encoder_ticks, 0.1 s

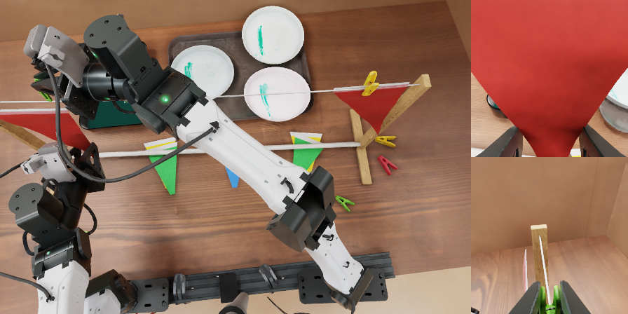R joints 50 129 134 -18 -31 -7, 347 291 386, 15 97 -18, 99 -15 -1, 13. L joints 23 49 16 13 23 -6, 304 304 185, 95 -4 -31, 4 -97 24, 38. Camera 50 -6 853, 32 -2 -95, -5 -100 0
2620,3515,3578,1845,1697,1972,13,2307,2604,2228,2200,2311,1982,38

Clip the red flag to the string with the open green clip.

2620,3515,3578,1845,1697,1972,0,2299,2618,2234,2209,2298,1974,25
